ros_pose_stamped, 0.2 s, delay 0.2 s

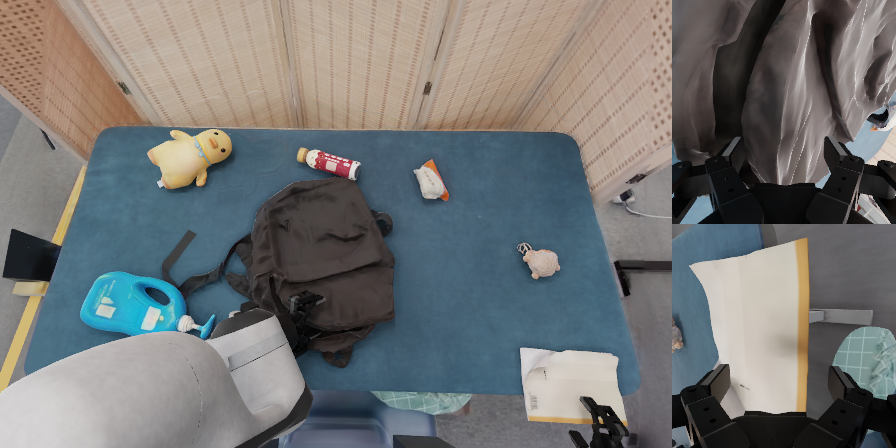R 174 -507 24, 66 0 -75, -75 2 -66, 85. L 351 55 64, 43 -54 -72, 81 -11 57, 70. Camera 224 3 883, 39 2 -92, 5 -100 0
right_pose: {position: {x: 0.1737, y: -0.5075, z: 0.0238}, orientation: {x: -0.655, y: 0.668, z: -0.249, w: 0.251}}
right_gripper: {position: 0.0850}
left_pose: {position: {x: 0.3507, y: 0.0546, z: 0.0642}, orientation: {x: 0.745, y: 0.553, z: 0.013, w: 0.373}}
left_gripper: {position: 0.0697}

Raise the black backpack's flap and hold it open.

right_pose: {position: {x: 0.1821, y: -0.5083, z: 0.0162}, orientation: {x: -0.619, y: 0.633, z: -0.331, w: 0.326}}
right_gripper: {position: 0.0419}
left_pose: {position: {x: 0.3518, y: 0.0566, z: 0.0674}, orientation: {x: 0.723, y: 0.539, z: 0.013, w: 0.432}}
left_gripper: {position: 0.0700}
